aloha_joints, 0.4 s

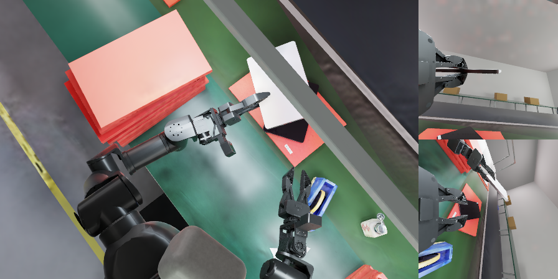R joints 2 -10 14 -125 -20 44 13, 496 -2 217, 73 62 -29, 57 -79 -23, 33. L joints 4 26 -5 -95 -61 -9 27, 558 251 288, 90 -24 36, 33 -17 -93, 10. Camera 180 71 1395, 12 16 -98, 79 -61 0
[0.065, 0.450, -0.093, -1.658, -1.067, -0.163, 0.464, 0.11, 0.035, -0.180, 0.251, -2.180, -0.353, 0.772, 0.227, 0.36]

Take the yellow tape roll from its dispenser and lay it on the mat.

[0.065, 0.450, -0.093, -1.658, -1.067, -0.163, 0.464, 0.00, 0.071, -0.152, 0.152, -2.241, -0.073, 0.973, 0.286, 0.36]
